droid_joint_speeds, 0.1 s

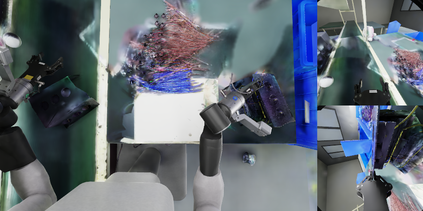R joints -13 5 4 -119 77 -52 -52, 390 -434 158, 55 -70 -45, -22 40 -89, 3. L joints 7 19 -19 -117 3 53 -42, 469 317 178, 79 -21 -58, -28 -96 -2, 70. Camera 255 -118 848, 6 6 -100, 1 -100 -6

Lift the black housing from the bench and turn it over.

[0.08, 0.04, 0.01, -0.14, -0.23, 0.05, -0.37, 1.00, 0.00, 0.00, 0.00, 0.00, 0.00, 0.00, 0.00, 0.00]
